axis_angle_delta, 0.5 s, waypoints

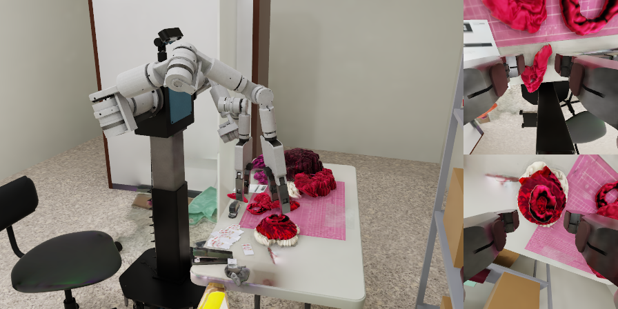R 617 -205 143, 15 9 -99, -53 85 0, 101. L 369 60 20, -1 0 -100, -1 -100 0, 73. Camera 955 -1672 900, -33 88 -34, 94 35 0

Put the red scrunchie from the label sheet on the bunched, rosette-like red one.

right position: 0.0 0.0 0.0; rotation: 0.29 0.74 0.60 0.1
left position: 0.0 0.8 -0.1; rotation: 0.00 -0.02 -1.00 4.6; gripper: 4.8
